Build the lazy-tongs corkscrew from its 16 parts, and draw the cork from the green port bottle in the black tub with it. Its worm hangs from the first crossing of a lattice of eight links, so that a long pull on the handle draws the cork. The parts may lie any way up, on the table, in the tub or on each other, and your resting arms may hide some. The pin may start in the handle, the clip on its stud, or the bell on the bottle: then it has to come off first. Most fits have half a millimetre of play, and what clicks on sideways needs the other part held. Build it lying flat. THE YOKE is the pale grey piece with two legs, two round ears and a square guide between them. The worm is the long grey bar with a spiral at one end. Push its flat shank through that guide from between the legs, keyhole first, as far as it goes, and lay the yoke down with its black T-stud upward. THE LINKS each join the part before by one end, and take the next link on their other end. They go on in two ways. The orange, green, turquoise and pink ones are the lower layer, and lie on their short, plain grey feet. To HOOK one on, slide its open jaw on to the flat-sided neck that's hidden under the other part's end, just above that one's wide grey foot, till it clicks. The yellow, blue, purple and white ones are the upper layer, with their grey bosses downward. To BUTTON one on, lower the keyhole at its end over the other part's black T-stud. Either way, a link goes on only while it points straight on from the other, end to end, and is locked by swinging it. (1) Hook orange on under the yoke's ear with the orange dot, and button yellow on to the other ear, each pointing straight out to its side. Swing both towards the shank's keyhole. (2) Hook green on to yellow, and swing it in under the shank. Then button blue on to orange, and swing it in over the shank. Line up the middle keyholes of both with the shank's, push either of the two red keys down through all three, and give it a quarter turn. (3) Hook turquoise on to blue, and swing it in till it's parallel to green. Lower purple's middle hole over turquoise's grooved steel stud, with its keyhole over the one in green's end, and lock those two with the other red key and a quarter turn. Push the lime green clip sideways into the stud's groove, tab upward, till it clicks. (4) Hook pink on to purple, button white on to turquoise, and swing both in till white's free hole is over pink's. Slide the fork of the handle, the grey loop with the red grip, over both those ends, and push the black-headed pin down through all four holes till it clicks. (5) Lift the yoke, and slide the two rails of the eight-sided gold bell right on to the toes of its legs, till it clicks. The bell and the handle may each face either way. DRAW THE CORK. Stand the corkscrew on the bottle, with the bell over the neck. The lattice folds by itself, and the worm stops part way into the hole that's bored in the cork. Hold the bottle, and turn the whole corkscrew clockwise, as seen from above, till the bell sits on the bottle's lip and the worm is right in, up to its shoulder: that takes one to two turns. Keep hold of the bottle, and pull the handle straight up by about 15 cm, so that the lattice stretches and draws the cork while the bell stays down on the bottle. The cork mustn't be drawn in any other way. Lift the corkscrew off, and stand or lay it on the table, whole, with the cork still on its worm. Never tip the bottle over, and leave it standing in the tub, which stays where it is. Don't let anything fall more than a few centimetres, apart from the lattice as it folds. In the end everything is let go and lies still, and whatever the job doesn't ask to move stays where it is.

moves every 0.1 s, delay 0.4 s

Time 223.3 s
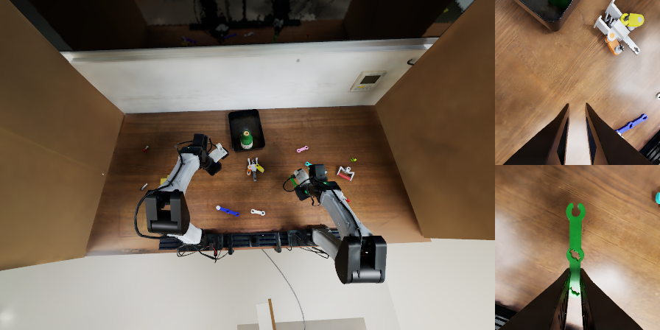C569 R559716299489597521591501542014 L461705328530594514569489428023

R467491521504486501490 L529498518506518494500
R469499522504488501490 L531499517506519494500
R468507523504488502490 L533499519506521494500
R473506520504490501490 L529499516505518494500
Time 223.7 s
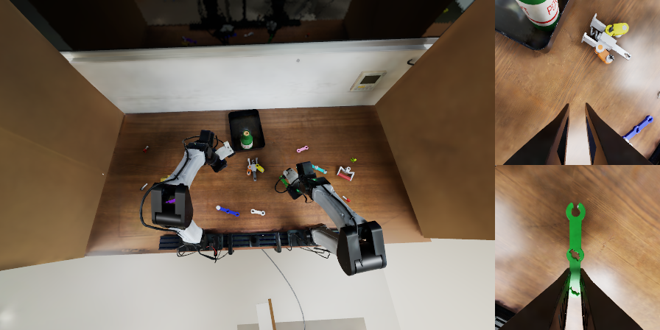C569 R549718301486597518582501557014 L469705332535593513555490417023

R481508517503493501490 L531500515505520494500
R485508518504496502490 L533500515506521494500
R489505516504497502490 L528500513505517495500
R491499512503497501490 L526505509503515495500
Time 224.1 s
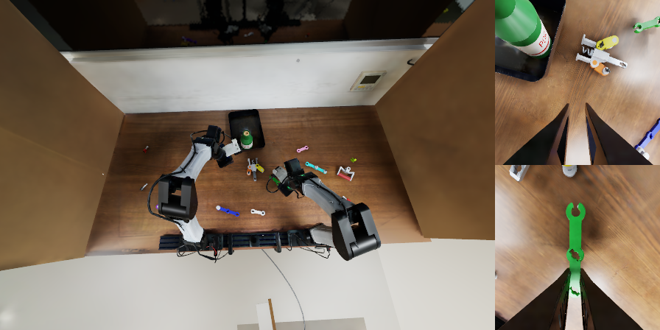C569 R540722305484597516575501567014 L477705338541591511539494408023

R493496508502498501490 L523508509503513495500
R494496508502498501490 L523510509502513495500
R494496507502498501490 L522509507502511495500
R494496507502498501490 L518508507502508496500
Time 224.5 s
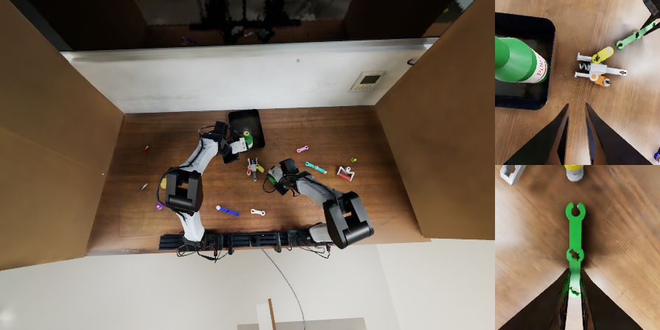C569 R537726308483597517573501569014 L485706342545589509523498403023

R495496507 L514508505502506496500
R496496506 L512508505501504496500
R497496505 L510509504501503497500
R498497503 L510511502500503497500
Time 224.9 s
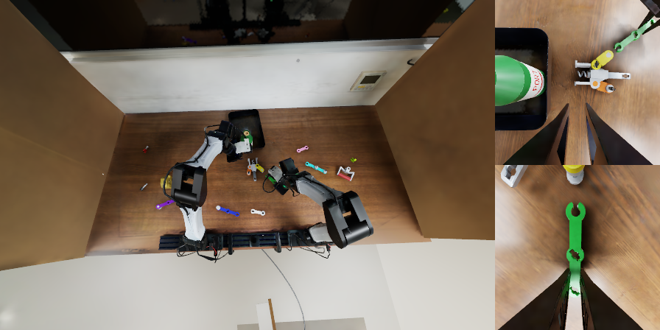C569 R536726308483597517572500569014 L490709343547588505513499401023

R499497502 L510512501499503497500
R499498501 L509513499498503498500
R499498501 L508510498498502498500
R499498501 L507507499499502497500
